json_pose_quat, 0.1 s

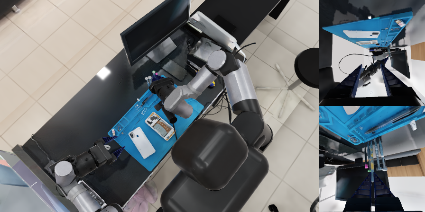R 486 -271 137, 73 -31 -60, 44 90 6, 8. L 383 92 139, -15 -87 -48, 98 -17 0, 58. Camera 109 118 1313, 21 -23 -95, -75 -66 0
{"right": {"position": [0.486, -0.271, 0.137], "rotation": [0.441, 0.215, 0.869, -0.072], "gripper": 0.008}, "left": {"position": [0.383, 0.092, 0.139], "rotation": [0.328, 0.658, 0.553, -0.393], "gripper": 0.058}}

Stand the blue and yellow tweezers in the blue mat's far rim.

{"right": {"position": [0.485, -0.269, 0.134], "gripper": 0.000}, "left": {"position": [0.383, 0.092, 0.138]}}
